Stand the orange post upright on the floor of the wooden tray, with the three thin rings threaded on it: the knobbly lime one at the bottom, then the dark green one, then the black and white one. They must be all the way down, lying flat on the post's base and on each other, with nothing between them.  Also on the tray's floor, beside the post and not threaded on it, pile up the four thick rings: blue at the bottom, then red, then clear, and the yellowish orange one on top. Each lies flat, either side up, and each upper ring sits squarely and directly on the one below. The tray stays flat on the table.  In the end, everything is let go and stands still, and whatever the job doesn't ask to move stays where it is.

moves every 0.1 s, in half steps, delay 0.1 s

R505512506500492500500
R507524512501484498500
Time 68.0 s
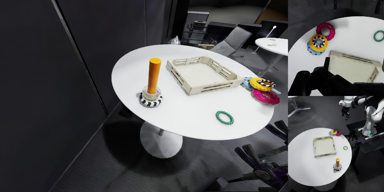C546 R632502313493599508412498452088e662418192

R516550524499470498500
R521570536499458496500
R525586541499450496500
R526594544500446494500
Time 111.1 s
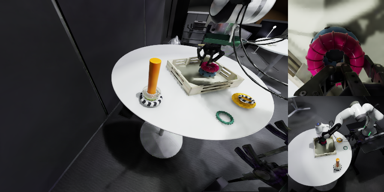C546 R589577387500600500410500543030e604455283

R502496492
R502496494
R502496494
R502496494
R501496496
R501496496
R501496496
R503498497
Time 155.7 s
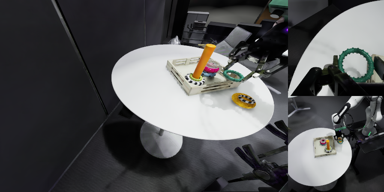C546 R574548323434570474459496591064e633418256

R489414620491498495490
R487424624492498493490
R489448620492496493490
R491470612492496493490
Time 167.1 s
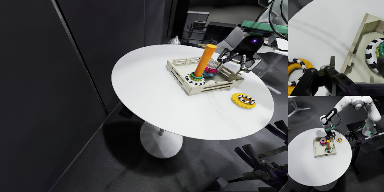C546 R592566346443569456438499578072e632440285

R558492428500482494500
R558496426502480494500
R561500422502478494500
R566504415502476494500
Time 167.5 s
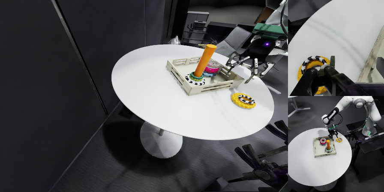C546 R600566336448569450430499572072e634437283

R555502431501482496500
R548506437501484496500
R545512449504484495500
R542514452504484495500
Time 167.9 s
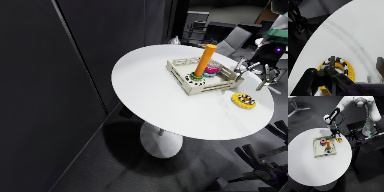C546 R606568327452569445424499565072e635435281

R539516460504486493500
R533512473504490493500
R528514483504492493500
R524516491506494494500
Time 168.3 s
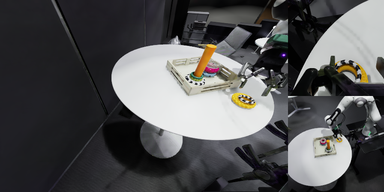C546 R609571322455568442420499560072e635435281

R520520496507496492500
R520524496505496491500
R520526498504496493500
R518530497504494493500
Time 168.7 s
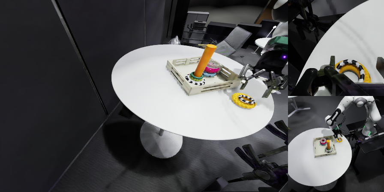C546 R609572321456568442420498560072e635435281

R517528499504496493500
R515522500504496493500
R514516502504496493500
R513514504504496493500
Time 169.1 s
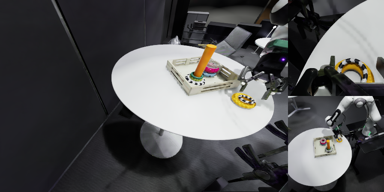C546 R610574320456568442419498559072e634436282

R513512504504496493500
R513512504504498493500
R510510501502498492500
R506508500
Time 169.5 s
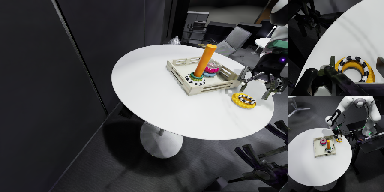C546 R611575321457570442419499558072e634436282

R503504497
hold
hold
hold
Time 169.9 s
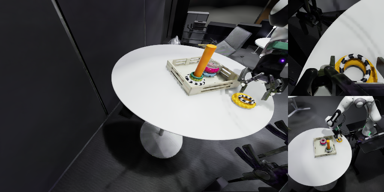C546 R612576321459571442418499557072e634436282

hold
hold
hold
hold
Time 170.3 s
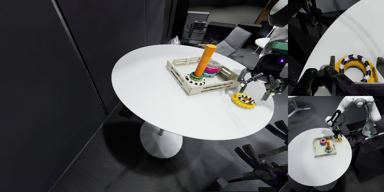C546 R611576320459571442418500558072e634436282

hold
R499504504
R498508506
R496512507
R496516507
R496522507
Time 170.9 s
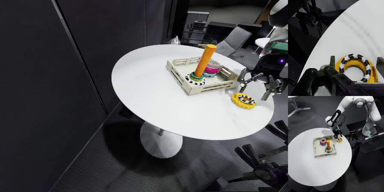C546 R612576321460571442419501558072e634436282

R495524509
R494524506
R494524506
R492522506
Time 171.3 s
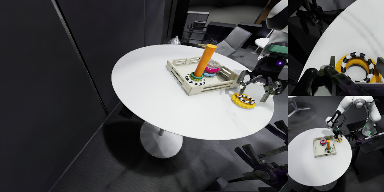C546 R612578320460571442419502558072e634437283

R491518508
R491512510
R490510512
R488508511502500507500
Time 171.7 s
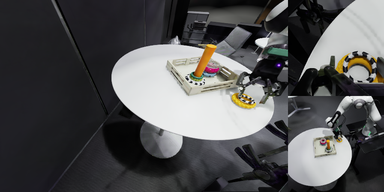C546 R612580319461571442419503558072e633438284

R488508511502500507500
R488508511502500507500
R490506512502500507460
R491506510500500506460
R494502506501500504460
R497500503501500504460
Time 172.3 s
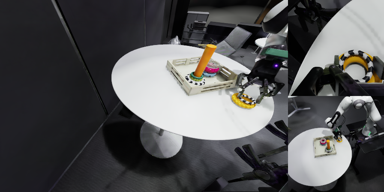C546 R611581321460571442418501557059e633439284

R498498501499502502460
R498498501499502502460
R498498501499502502460
hold
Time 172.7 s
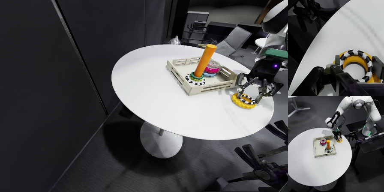C546 R611581321459571443419500558058e633439285

hold
hold
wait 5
R502474494
R503452490
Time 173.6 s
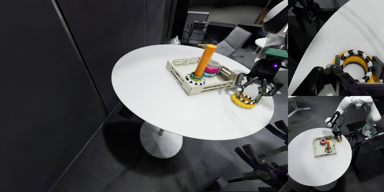C546 R611581321459571443419499558058e633439284

R489408501501504498490
R479370514501506496490
R461348532502510492490
R449342543503510490490
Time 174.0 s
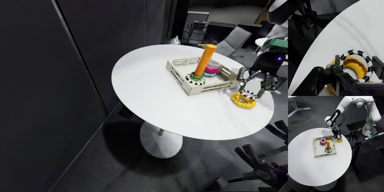C546 R608571323456569443419498559058e634435281

R439352550502510488490
R429366554502508488490
R423384562500508487490
R419394567499510489490
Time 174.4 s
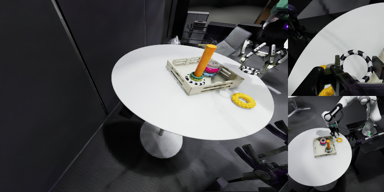C546 R597549333454571446422497563058e635429274

R412404576499512489490
R408410581499512491490
R413430578499512491490
R421452574497510491490
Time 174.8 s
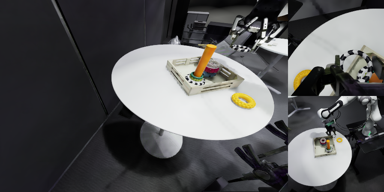C546 R583531345453573450426497567058e632429274

R432472567496508493490
R451490550496506493490
R457506543496506493490
R461514538496506493490
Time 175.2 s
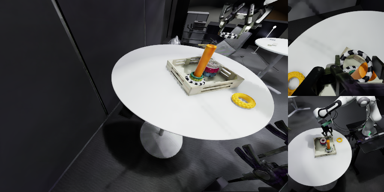C546 R575527353452573451427498568058e630433277

R462516535496506493490
R463516531496506493490
R473520521496506493490
R481520513495506494490
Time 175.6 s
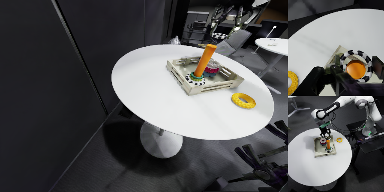C546 R570529358452573452428498569058e628437281

R488522507495504494490
R490520505497504495490
R491520503498504493490
R491520503500506494490
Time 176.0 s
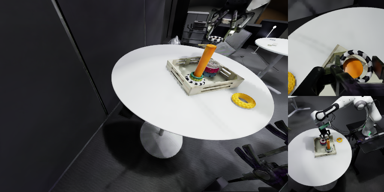C546 R569532359452573451428499570058e627440283

R491516503500506494490
R490512505500506494490
R491510503500504494490
R492508506500504494490
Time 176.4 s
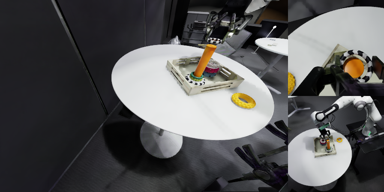C546 R569534359452573451428500570058e627440284

R493506504502504494490
R493506504500504494490
R493506502502504494490
R495504503
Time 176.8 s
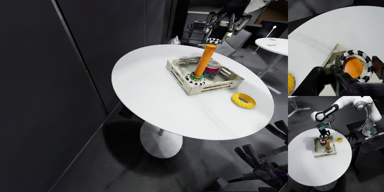C546 R568534359452573451429501570058e627441284

R499504502
R506502500
R508502500
R507502498
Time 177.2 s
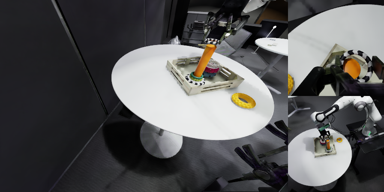C546 R567535360453574452430501571058e626441284

R505502497
R501500496
R501500496
R501500496
R501500496
R503500497
R503500497
R503500497
R503500497
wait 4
R504500495
R505502489
R503502490
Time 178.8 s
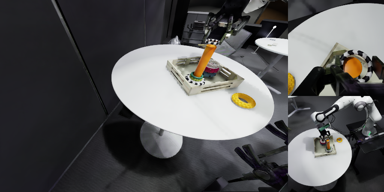C546 R568535359453574452430502571058e626441284

R502500492
R502498494
R501496496
R501496498
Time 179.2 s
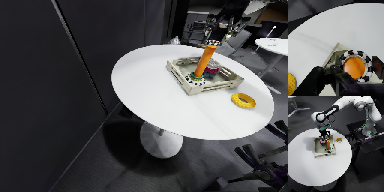C546 R568536359453574452430502571058e626440283

R499496498
hold
hold
hold
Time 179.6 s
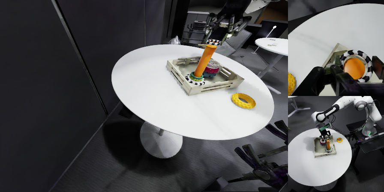C546 R568535358453574452430501571058e626439283

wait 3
R499504502
R498506499
R498512499
R498518499
R498516501
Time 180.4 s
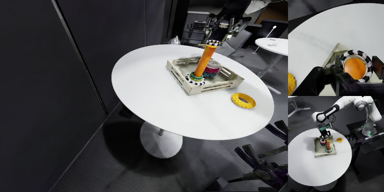C546 R568536358453574452430501571058e626439283

R498518501
R497520503
R497520503
R494522505
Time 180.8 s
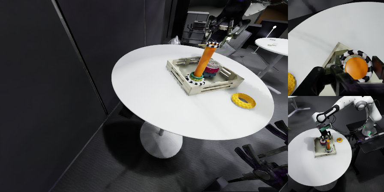C546 R569538357453575453430501571058e626439283

R494524505
R494524506
R494520506
R494516506
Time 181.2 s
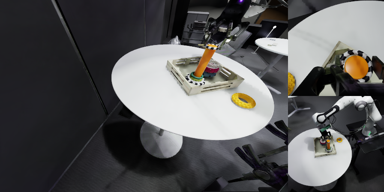C546 R569539357453575453430501571058e626440283

R494512506
R494510506
R494508506
R493506508
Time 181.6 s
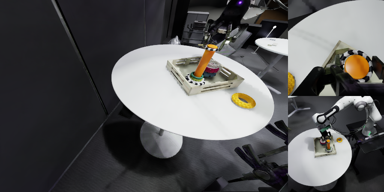C546 R569541357454575452430502571058e626440283

R493502508
R495498509
R496496507
R497496503
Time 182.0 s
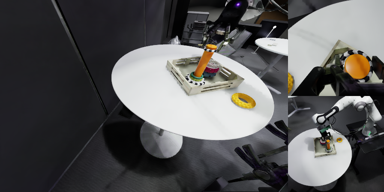C546 R568542358454575452429501571058e625441284

R498496501
R499496498
R499496498
R499496498
R499496498
R501496498
R501496498
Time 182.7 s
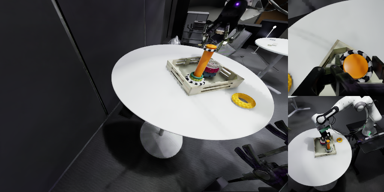C546 R568541358453575453429501571058e625441284

hold
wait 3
R498520499
R498540499
R498570501
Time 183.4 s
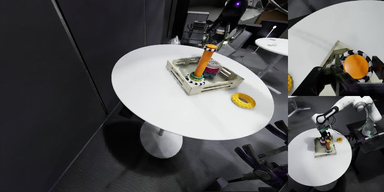C546 R568542358453574452429501571058e625442285

R496592505
R496584507
R495588509
R495582511
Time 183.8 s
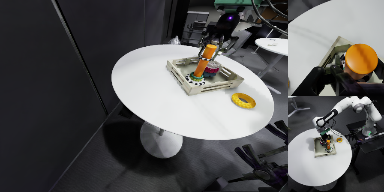C546 R567552357453573451430504571058e624446287

R497574511
R497568511
R497558511
R497548510
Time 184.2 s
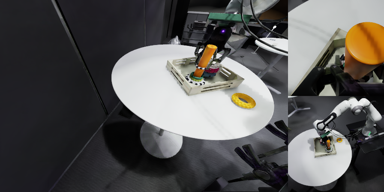C546 R567563357453573451430504572058e623451290

R497540510
R497534510
R499526510
R500524508
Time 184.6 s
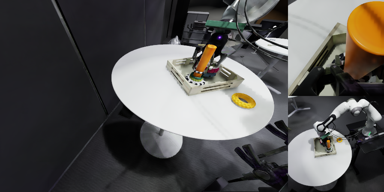C546 R567568357453573451430504572058e622454292

R500524506
R501526504
R501526504
R501522504506498502514
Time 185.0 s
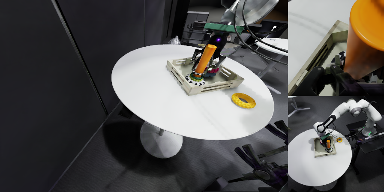C546 R567570357453573451430504572058e622456292

R500516506506498502512
R500512506506498502512
R500508506506498502507
R502508507
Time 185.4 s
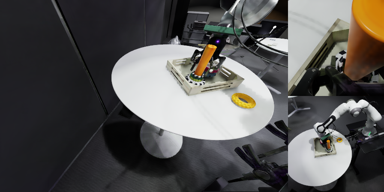C546 R567572357453573451430504572070e622456293

R502508507
R502508507
R501506502
R500504500
